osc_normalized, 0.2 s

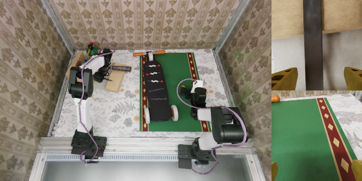R 377 -287 82, 90 -2 -43, -2 -100 -1, 93. L 440 326 49, 13 38 -92, 97 -24 4, 58. Camera -149 -9 938, 48 7 -87, 10 -99 -3

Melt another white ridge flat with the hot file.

[0.000, 0.000, 0.000, 0.000, 0.000, 0.000, -1.00, 0.024, -0.002, 0.037, -0.006, -0.039, 0.009, -0.17]
